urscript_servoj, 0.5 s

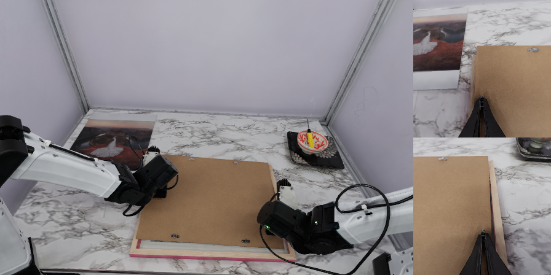R joints 68 85 29 -10 42 60, 208 -201 33, 74 2 -67, -1 -100 -4, 7. L joints -53 98 45 -6 -37 -42, 299 173 50, 74 4 -67, 1 -100 -4, 7. Camera -167 24 640, 76 -2 -65, 1 -100 4
servoj([1.1833, 1.4868, 0.5035, -0.1736, 0.7356, 1.0423]) # right
rq_move(236) # right
servoj([-0.9177, 1.7139, 0.7875, -0.1047, -0.6506, -0.7283]) # left
rq_move(236) # left

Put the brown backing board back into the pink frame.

servoj([1.2456, 1.4318, 0.4705, -0.2552, 0.7459, 1.1109]) # right
rq_move(255) # right
servoj([-0.9921, 1.6783, 0.7703, -0.1697, -0.6585, -0.7998]) # left
rq_move(255) # left
